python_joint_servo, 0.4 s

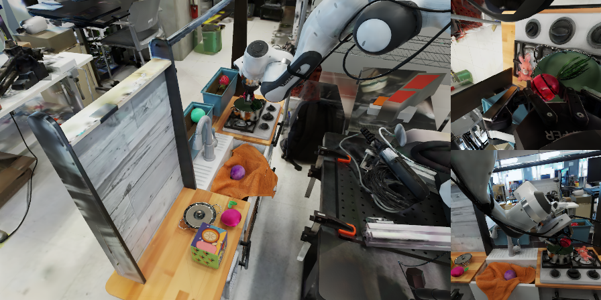R joints -21 70 -13 -69 -34 159 -3, 689 -443 281, 17 -52 -84, -12 83 -54, 53. Camera 437 581 883, 25 -71 -66, -94 -34 1
arm.servo_j([-0.373, 1.220, -0.225, -1.207, -0.598, 2.784, -0.047])
arm.gripper.move(0.053)

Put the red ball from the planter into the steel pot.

arm.servo_j([-0.383, 1.297, -0.223, -1.130, -0.593, 2.799, -0.049])
arm.gripper.move(0.013)
